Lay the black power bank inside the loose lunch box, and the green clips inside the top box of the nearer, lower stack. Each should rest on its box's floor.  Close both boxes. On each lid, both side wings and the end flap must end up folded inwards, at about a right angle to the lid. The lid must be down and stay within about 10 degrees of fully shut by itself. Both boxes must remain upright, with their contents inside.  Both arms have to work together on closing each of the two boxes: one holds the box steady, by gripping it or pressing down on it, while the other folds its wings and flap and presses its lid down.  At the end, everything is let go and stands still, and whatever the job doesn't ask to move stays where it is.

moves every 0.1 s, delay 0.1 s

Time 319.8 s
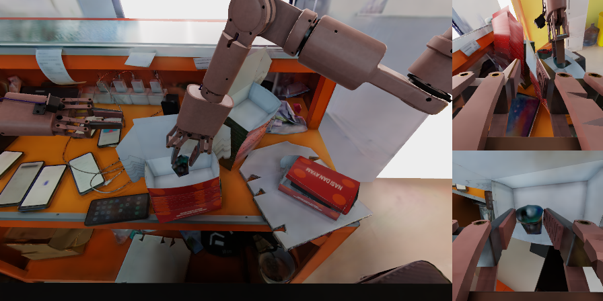C546 R471600335459591501590540518036e565538315 L439578347593527525516530406022e322558275 E500546

R498501500
R498501500
R498501500
R498501501
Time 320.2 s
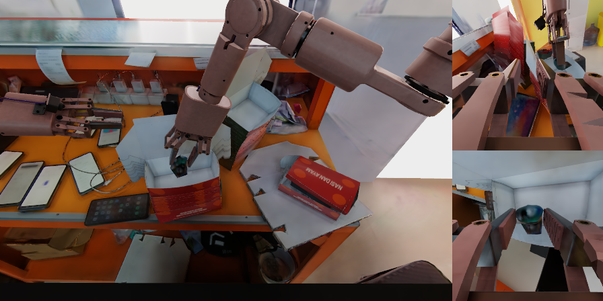C546 R470601335459591500590540518036e564538314 L439578347593527525516530406022e322558275 E500546

R498501500500499500490
R498501500
R498501500
R498501500
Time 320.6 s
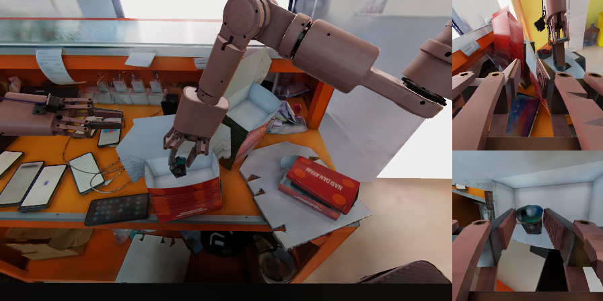C546 R470601335459591500590540518036e563539314 L439578347593527525516530406022e322558275 E500546

R498501500
R498501500
R498501500
hold
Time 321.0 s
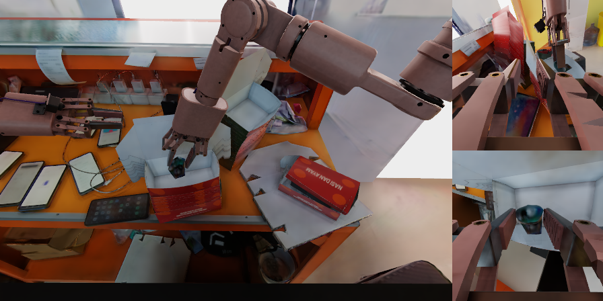C546 R469602335459591500590540518036e562539313 L439578347593527525516530406022e322558275 E500546

hold
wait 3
R498506500
R497512501
R497513501
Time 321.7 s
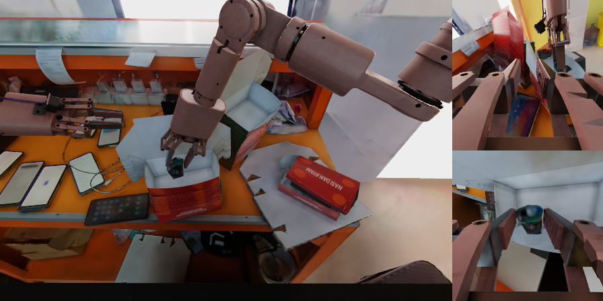C546 R468603336459591500590541518036e561539313 L439578347593527525516530406022e322558275 E500546

R498511500
R498510500
R498510500
R498509500
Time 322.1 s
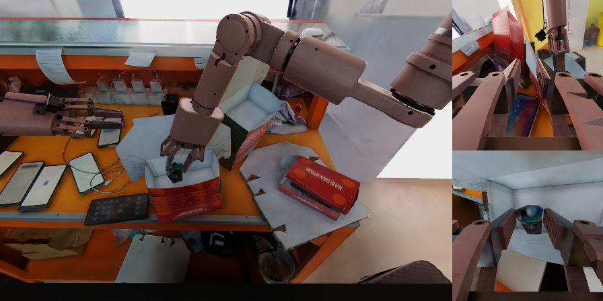C546 R466608336459591500590541518036e560542313 L439578347593527525516530406022e322558275 E500546

R498507501
R499507500
R499506500
R499505500
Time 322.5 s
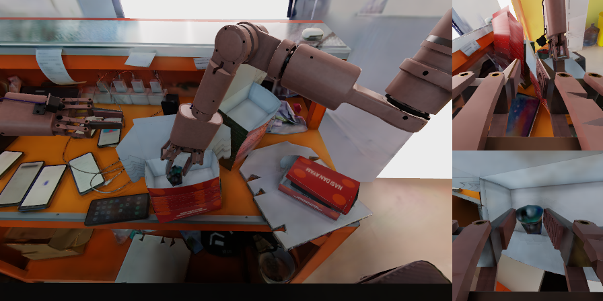C546 R466611336459591500590541519036e560544312 L439578347593527525516530406022e322558275 E500546

R499504500
R499505501
R499504500
R499504500
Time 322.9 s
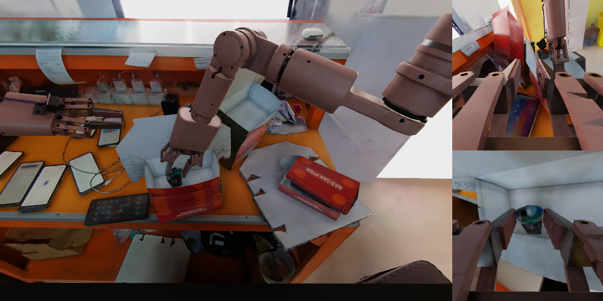C546 R465613336459591500590541518036e559545312 L439578347593527525516530406022e322558275 E500546

R499504500
R500503500
R500503500
R499503500
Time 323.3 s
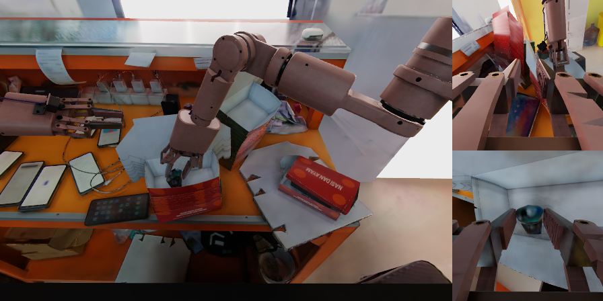C546 R465614336459591500590541518036e559545312 L439578347593527525516530406022e322558275 E500546

R499502500
R500502500
R500502500
R500502501
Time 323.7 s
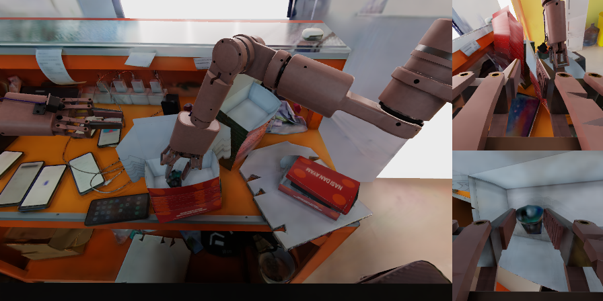C546 R465615336459591500590541518036e558546312 L439578347593527525516530406022e322558275 E500546

R500502501
R499503500
R499503500
R500502500
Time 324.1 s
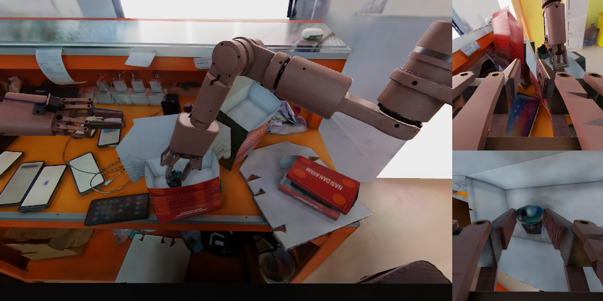C546 R464616336459591500590541518036e558546312 L439578347593527525516530406022e322558275 E500546

R500502500
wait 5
R500501500
R500502500
R500503500
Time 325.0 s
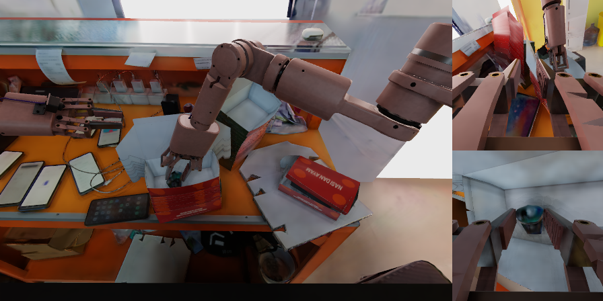C546 R464617337459591500590541518036e558547311 L439578347593527525516530406022e322558275 E500546

R499503500
R500502500
R500502499
R500502500
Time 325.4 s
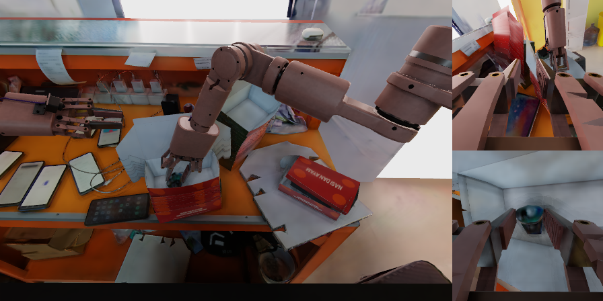C546 R464619336459591500590540519036e558548311 L439578347593527525516530406022e322558275 E500546

R500502500
hold
R500502500
R500503500
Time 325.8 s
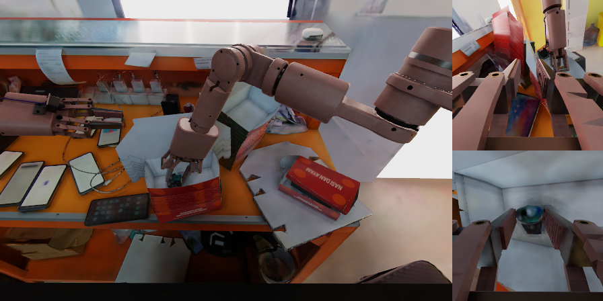C546 R464619336459591500590540519036e558548311 L439578347593527525516530406022e322558275 E500546

R500503500
R500500500
R500500500
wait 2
R500500500500500500514
R500500500500500500510
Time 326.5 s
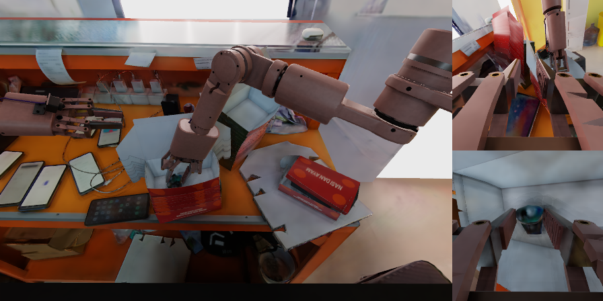C546 R464620336459591500589541519036e558548312 L439578347593527525516530406022e322558275 E500546

R500500500500500500508
hold
hold
hold
